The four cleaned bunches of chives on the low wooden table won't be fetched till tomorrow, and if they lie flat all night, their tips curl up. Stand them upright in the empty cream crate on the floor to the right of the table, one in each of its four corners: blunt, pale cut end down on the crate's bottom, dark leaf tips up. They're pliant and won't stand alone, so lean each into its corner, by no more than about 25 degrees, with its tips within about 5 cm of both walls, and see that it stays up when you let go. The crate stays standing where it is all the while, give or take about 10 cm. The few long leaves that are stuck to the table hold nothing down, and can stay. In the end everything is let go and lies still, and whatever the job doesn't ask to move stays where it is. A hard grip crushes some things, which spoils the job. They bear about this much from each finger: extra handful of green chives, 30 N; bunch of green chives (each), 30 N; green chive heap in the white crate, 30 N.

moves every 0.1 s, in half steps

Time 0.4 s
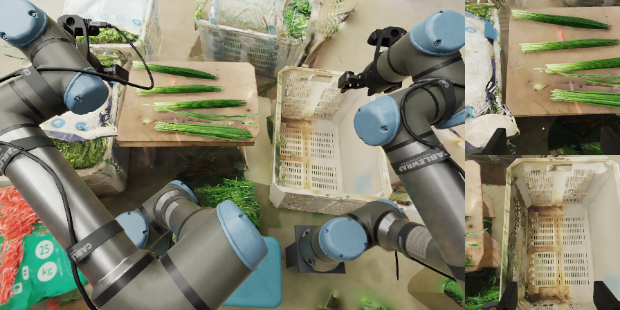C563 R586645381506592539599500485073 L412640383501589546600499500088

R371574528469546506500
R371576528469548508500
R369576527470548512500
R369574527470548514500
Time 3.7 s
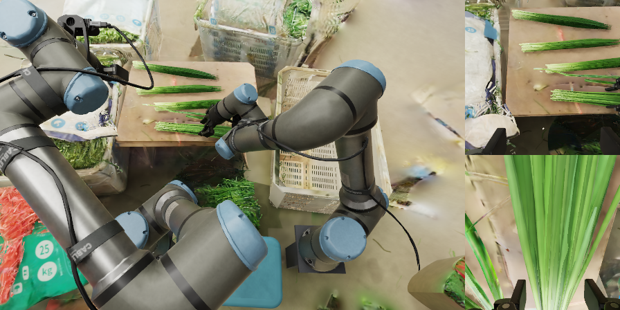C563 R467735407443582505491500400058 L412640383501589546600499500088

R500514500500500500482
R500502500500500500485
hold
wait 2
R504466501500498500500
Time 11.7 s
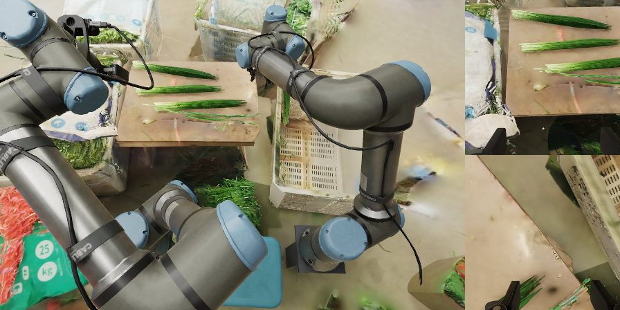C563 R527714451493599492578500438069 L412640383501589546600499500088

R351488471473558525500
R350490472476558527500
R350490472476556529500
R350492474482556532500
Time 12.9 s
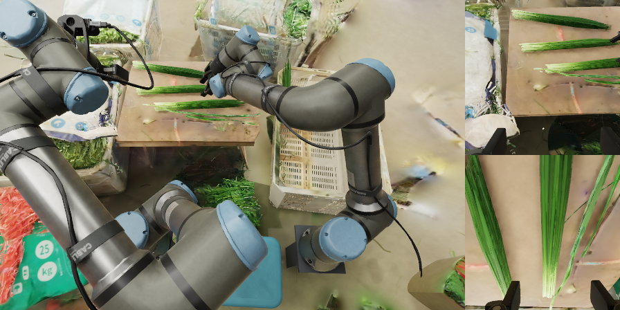C563 R468712441443582494510500401069 L412640383501589546600499500088

hold
hold
hold
R502542498
R505584495
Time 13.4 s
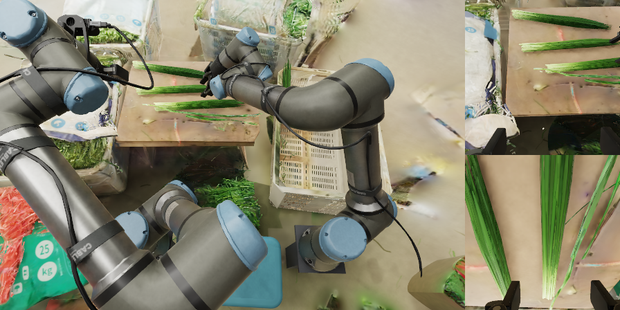C563 R468716441443582494511500401069 L412640383501589546600499500088

R505614495500502500500
R504610497
R502586498500502500483
R500566498500500500483
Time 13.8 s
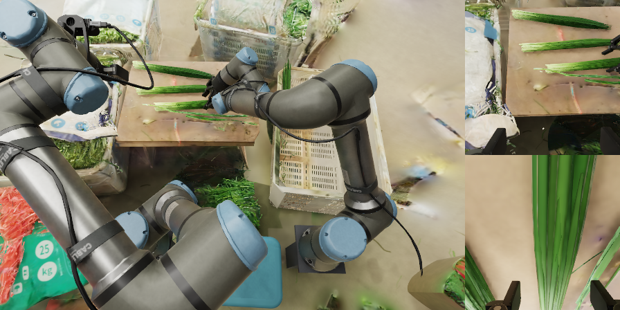C563 R469732440443582495510500400068 L412640383501589546600499500088

R500534500500500500467
R500518500498500498482
R500504498498500498485
hold
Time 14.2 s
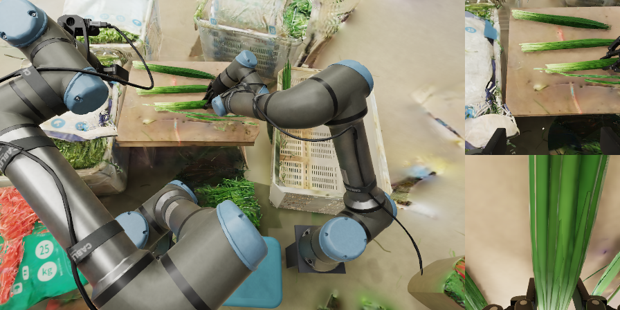C563 R469736440443582494510500400036 L412640383501589546600499500088

hold
hold
R504466501
R510432501
R528398504502496498500
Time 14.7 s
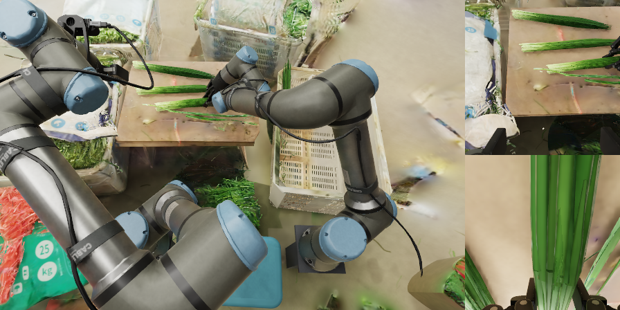C563 R469732440444582493510499400036 L412640383501589546600499500088

R543390508502494498500
R553408509502494496500
R553426509502494496500
R534462504
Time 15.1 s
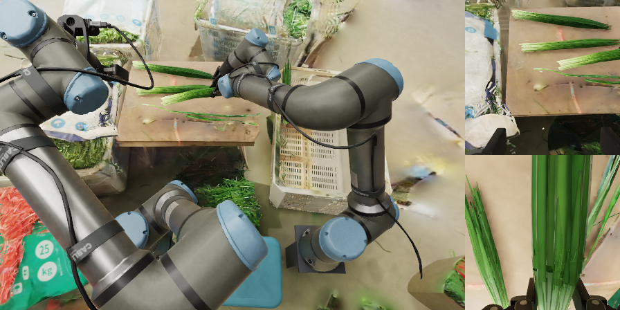C563 R479715441446584492514499401036 L412640383501589546600499500088

R514478504
R498494502
R498494502
R498494502
R500496502
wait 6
R536486505501496496500
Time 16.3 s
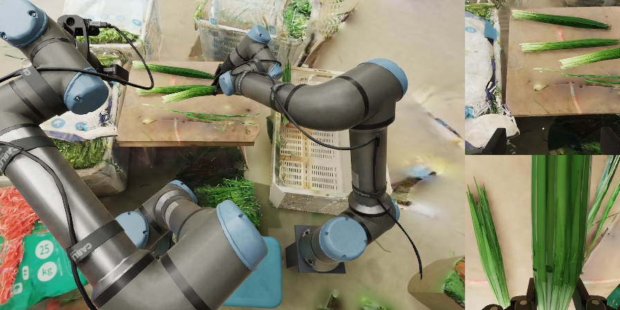C563 R480714441447584492515500401036 L412640383501589546600499500088

R573472510501492492500
R615458515502488488500
R631454515502486484500
R643450517504484484500
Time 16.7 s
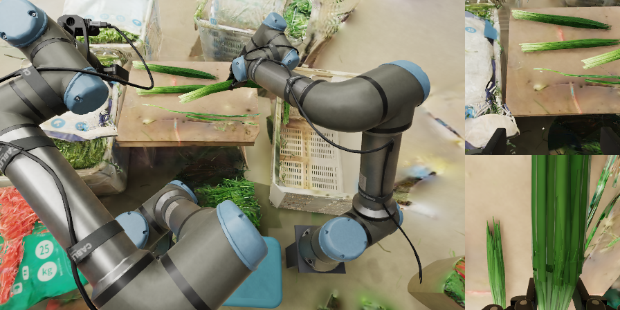C563 R501706444454588489522500402036 L412640383501589546600499500088

R643450517504484484500
R643452519504484484500
R643454519504484482500
R645456519506484483500
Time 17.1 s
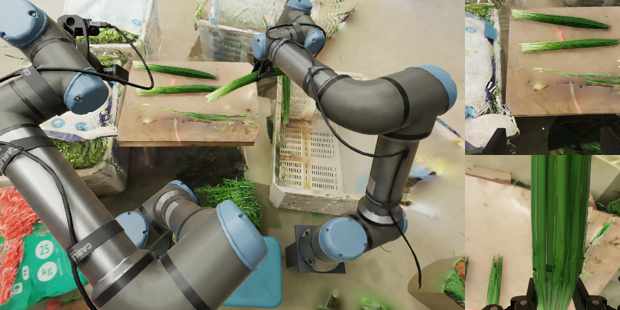C563 R527697447465593488532500405036 L412640383501589546600499500088

R645458517506484483500
R647462519506482483500
R647464519506482483500
R649472519508484483500
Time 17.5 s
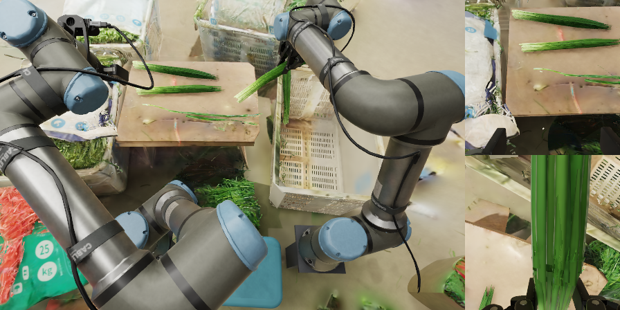C563 R554690451477597489543500410036 L412640383501589546600499500088

R649478519508484483500
R648486521511484481500
R650492524511484479500
R650514524513486477500 L509520523502486502483
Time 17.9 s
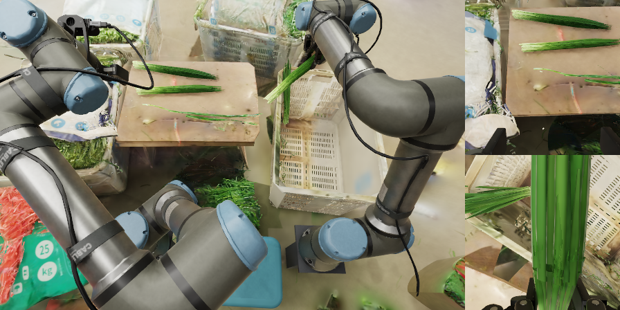C563 R582687455490599494551500414036 L412640383501589546600499501088

R650522528515486476500 L518542547501472504483
R642548526516488472500 L532574583504454502484
R640560528518488470500 L535590599504444501500
R627584529520492470500 L542602612506436501500
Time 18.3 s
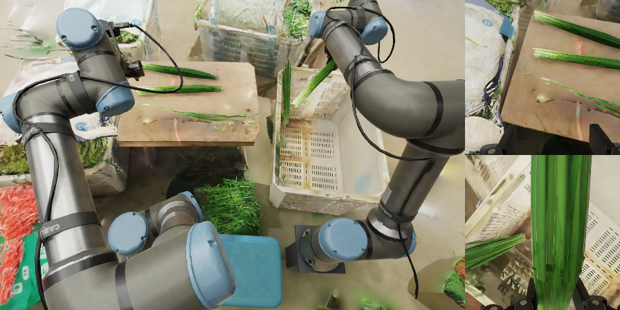C563 R608695460508600506558500419036 L418653398486588546595500530071

R621596528520492470500 L542602610504434502500
R607612528520496468500 L542602612504434502500
R601618527522496469500 L542602612504436502500
R591626528522498469500 L542600614506436503500
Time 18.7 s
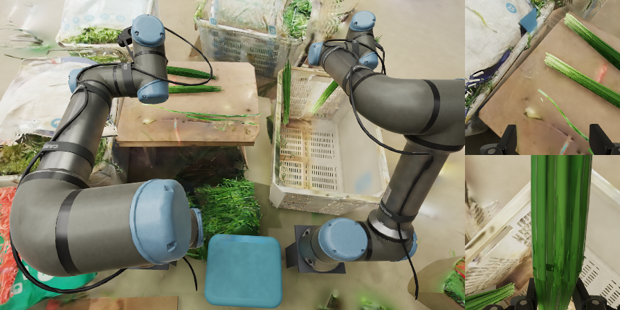C563 R628714466527594521561501421036 L425672419466586538575500566071

R587628527522498471500 L542600612503436504500
R579634526520498470500 L542600612503434504500
R578636524520498472500 L542600612501434504500
R572638523517500474500 L540600610503434504500
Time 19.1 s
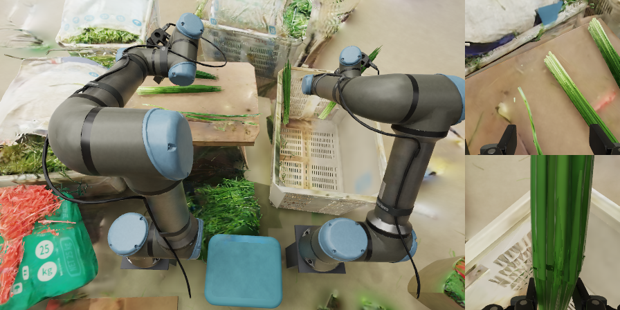C563 R643737471543583535562501421036 L433691440451584522541500591071

R570638523517500476500 L540600610501436506500
R560632522513500479500 L538592598501442506500
R554624521510500483500 L537584589499448504500
R540604519505500491500 L529566570499458504500
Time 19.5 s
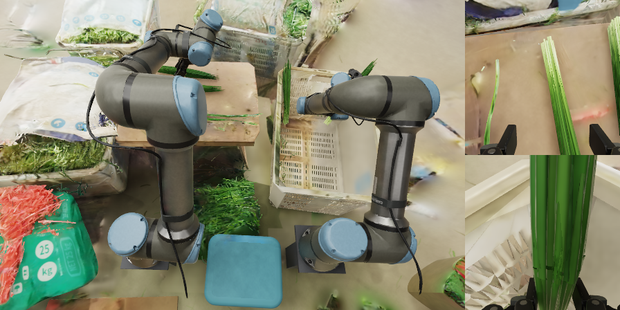C563 R654759476553574542562500421036 L440707458444583503505500600071

R532592514503500494500 L525554560499466504500
R521568511 L512530530500482502500
R515556506 L504514513500492500500
R508530503
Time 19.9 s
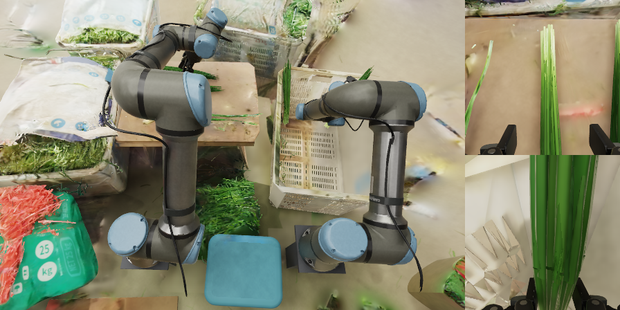C563 R657769478554573543562500421036 L442712463443582496494501600071

R504518499
R500508498
R500508498
R500508498
R500508498
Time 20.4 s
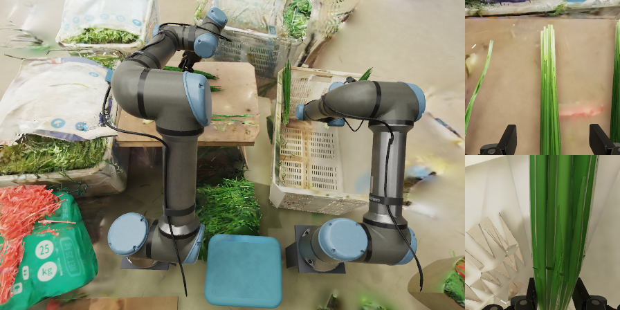C563 R658771478554573542562500421036 L442712463443582496493501600071

R500506498
hold
hold
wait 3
R500502500500500498514 L500542500
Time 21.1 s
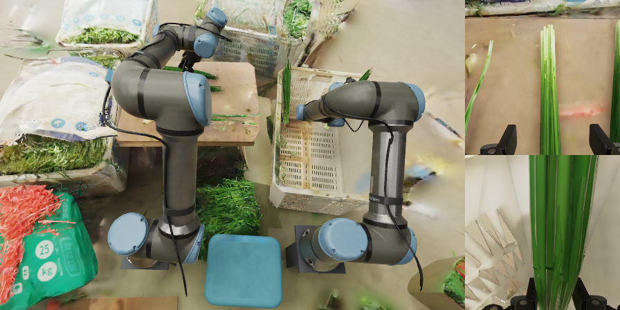C563 R658772478554573542562500421036 L442712463443582496493501600071

R500504500500500498514 L498586498
R485478488502500500514 L498614498
R469452474 L496610498500502500500
R453410458499498504500 L498586498500502500483
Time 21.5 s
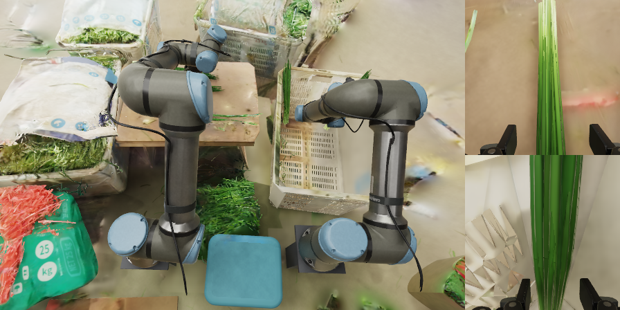C563 R656769476554573542562500421050 L442729463443582496493500600071

R452388451 L499564496500502500483
R465368445495496507500 L500530498500500500467
R479364443493496509500 L500514498500500500481
R510362441491494511537 L500502500500500500484
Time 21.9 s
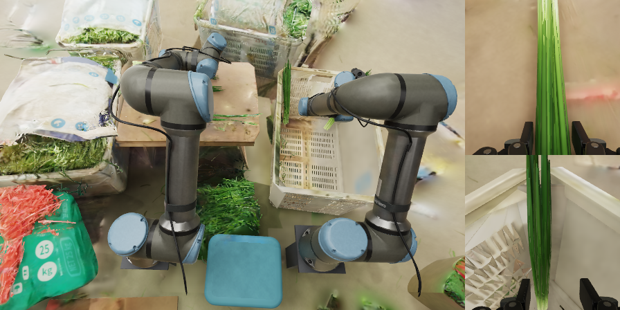C563 R649745465550577540564500423050 L442737463443582497494500600040

R528368437491492511537
R557378437490490513537 L504466497
R569386436490490513524 L511432495
R587398435490490513511 L530400488500506498500
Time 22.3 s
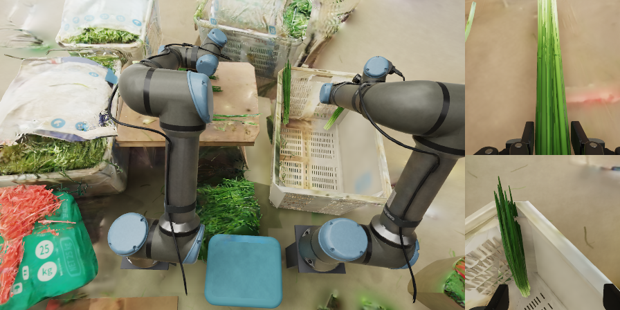C563 R658726454542582538568499426088 L442732462443582496494501600039

R593402435490490513500 L547396482501508496500
R601410434488488513500 L554412475501510494500
R601414434489488511500 L553432477501508494500
R606420433489488511500 L532464486501506496500
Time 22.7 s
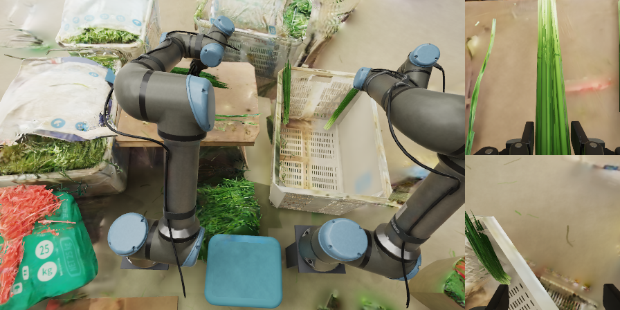C563 R678708441532589533574499432087 L451716458446584499499501600039

R606422431489488511500 L515484494
R608426431489488511500 L500496500
R606428433489488511500 L500496500
R597436440489490511500 L500496500
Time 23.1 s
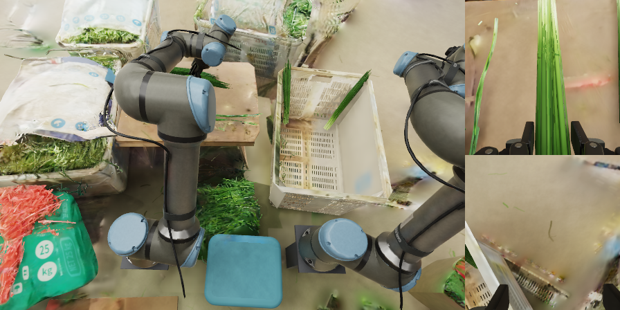C563 R698695428523593528578500438087 L452715458446584499500501600039

R586446447489490509500 L500496500
R568460456491492507500
R557468463493494505500
R531482480
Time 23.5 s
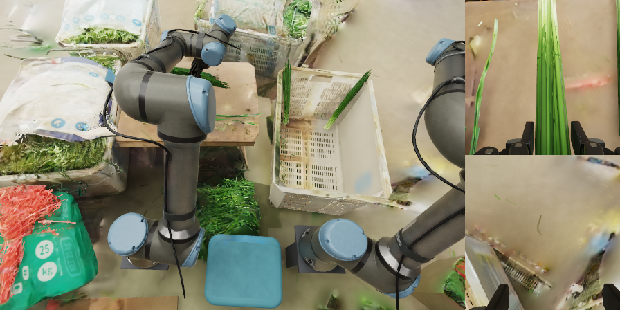C563 R710687420518595524581500442087 L452714458446584500500501600039

R511494491
hold
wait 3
L536486485501506496500
L571472467501510492500
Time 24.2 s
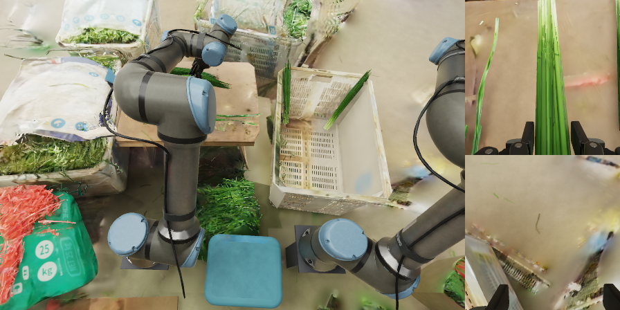C563 R711687420517596524581500442087 L456713457447585501502500600039

L614456448500518486500
L627452442498520484500
L639448437496522481500
L637450435496520481500
